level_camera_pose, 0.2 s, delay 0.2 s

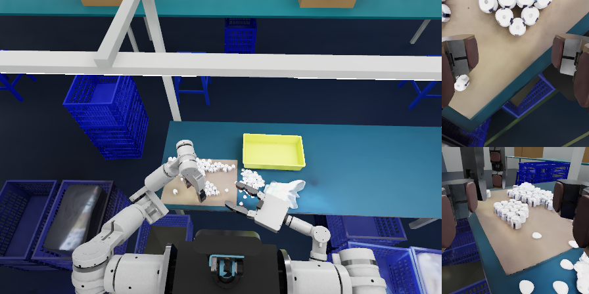R 44 1220 514, -86 10 49, 50 3 87, 101. L -153 1268 547, -1 100 0, 65 0 -76, 100. Camera 1332, -1 83 55, 100 1 0
R511805379414510549550503587101 L462817387499600500565500424100

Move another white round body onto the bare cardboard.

R511806378413511549549503587101 L463817386500600500565500424101
